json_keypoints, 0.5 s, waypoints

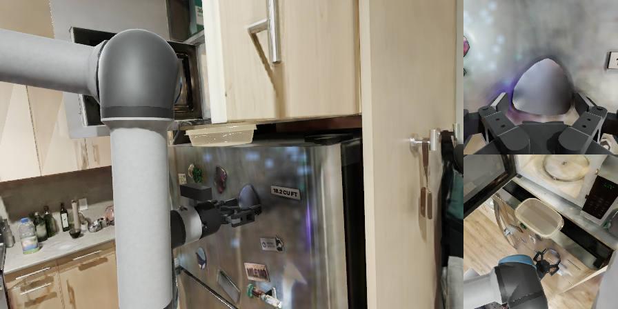R 652 -72 -224, 100 0 -1, 0 -100 1, 85. Camera 228 -558 -29, 62 78 -10, 77 -63 -8
{"arm": {"points": [531.5, -72.5, -222.9, 651.4, -19.9, -224.6, 651.6, -124.7, -223.6]}}

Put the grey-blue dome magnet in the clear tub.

{"arm": {"points": [533.3, -72.2, -221.6, 653.3, -44.9, -222.6, 653.3, -99.3, -222.5]}}
